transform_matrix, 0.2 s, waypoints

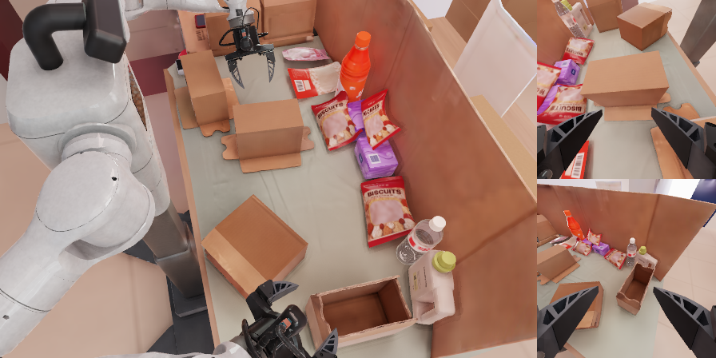R 261 -402 360, 74 34 -58, 41 -91 0, 89. L 360 320 178, 6 -63 -78, -98 13 -17, 90. Camera 159 -496 993, 15 49 -86, 96 -28 0
right matrix: 0.527 0.412 0.743 0.261 0.238 -0.911 0.336 -0.402 0.816 0.000 -0.578 0.360; gripper: 0.089
left matrix: -0.207 -0.977 0.055 0.360 -0.767 0.127 -0.629 0.320 0.608 -0.172 -0.775 0.178; gripper: 0.090

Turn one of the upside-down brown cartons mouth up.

right matrix: 0.527 0.419 0.739 0.262 0.249 -0.908 0.337 -0.402 0.812 0.007 -0.583 0.359
left matrix: -0.208 -0.977 0.056 0.360 -0.767 0.127 -0.629 0.320 0.607 -0.174 -0.775 0.177
